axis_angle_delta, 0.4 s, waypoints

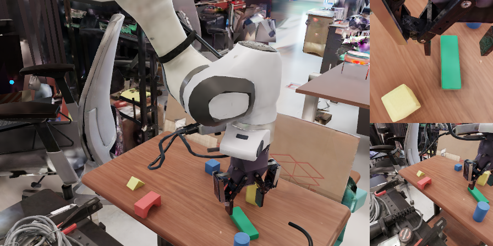R 549 -114 57, 1 0 -100, -88 47 -1, 68. Camera 52 -398 546, 66 60 -46, 67 -74 0

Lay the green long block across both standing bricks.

position: 0.9 -0.1 -3.7; rotation: -0.32 0.95 0.00 0.3; gripper: 6.8
